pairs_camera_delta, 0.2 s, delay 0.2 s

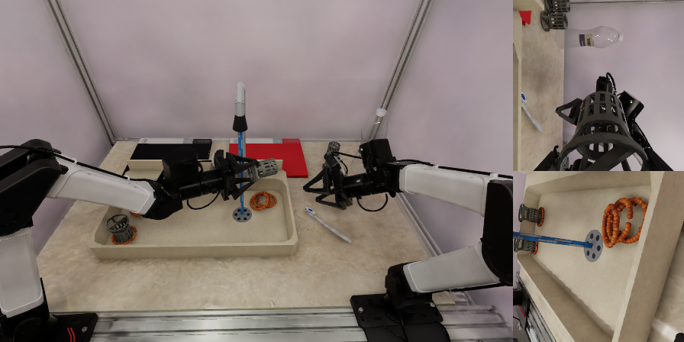R 162 64 691, -84 22 50, 54 43 72, 86. L -13 2 657, 90 -22 38, 8 -77 -63, 58. Camera 638, 2 -75 -66

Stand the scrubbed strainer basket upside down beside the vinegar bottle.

R: position x=-34 y=-63 z=-25 rotation rx=-5.4 ry=-10.4 rz=+14.9 grip=+1 | L: position x=+7 y=-6 z=+4 rotation rx=+5.0 ry=+7.6 rz=-5.5 grip=-41
